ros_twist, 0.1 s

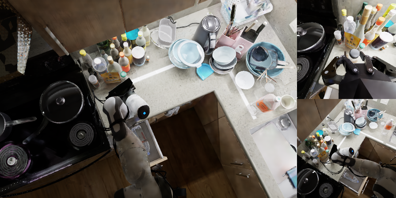R 820 144 212, 58 40 -71, 56 -83 -1, 56. Camera 444 6 1464, 23 -2 -97, -7 -100 1

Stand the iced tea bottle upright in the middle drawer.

twist: {linear: {x: 0.005, y: 0.002, z: -0.001}, angular: {x: 0.00, y: 0.00, z: 0.00}}
gripper: {position: 0.056}
